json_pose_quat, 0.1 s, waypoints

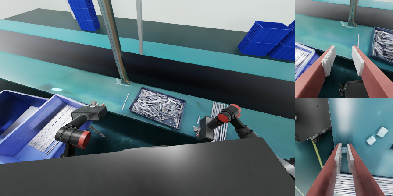R 271 -383 12, 0 1 -100, 91 -42 0, 9. L 469 263 191, 78 -9 -61, -10 -99 1, 30. Base. Head -6 54. Camera 106 -7 743, 58 -5 -81, -9 -100 0
{"right": {"position": [0.271, -0.383, 0.012], "rotation": [0.003, -0.843, -0.538, -0.001], "gripper": 0.009}, "left": {"position": [0.469, 0.263, 0.191], "rotation": [0.026, 0.897, -0.044, 0.438], "gripper": 0.030}, "base": [0.000, 0.000, 0.000], "head": [-0.098, 0.947]}

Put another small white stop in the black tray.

{"right": {"position": [0.292, -0.375, 0.032], "rotation": [0.002, -0.842, -0.540, 0.000], "gripper": 0.000}, "left": {"rotation": [0.027, 0.895, -0.044, 0.443]}, "head": [-0.098, 0.946]}
